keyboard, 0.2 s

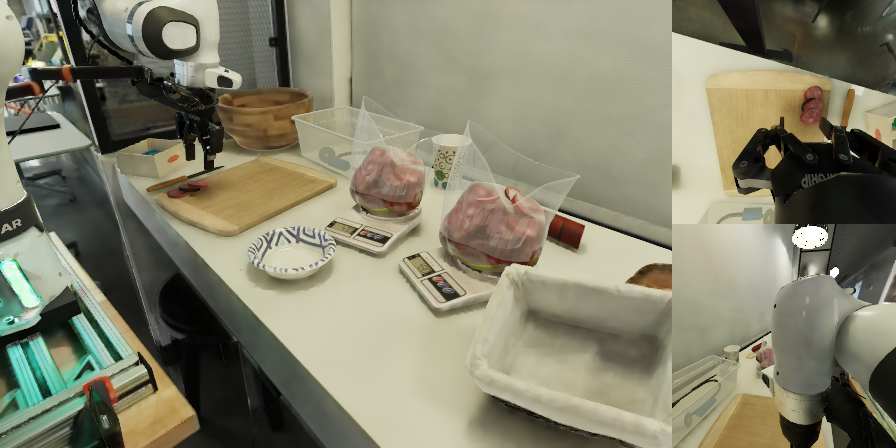R -315 320 918, -15 99 -1, -76 -11 64, 66. Camera 416, -2 47 88, 100 3 0

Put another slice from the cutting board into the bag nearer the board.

> a12 f7 w7 x1
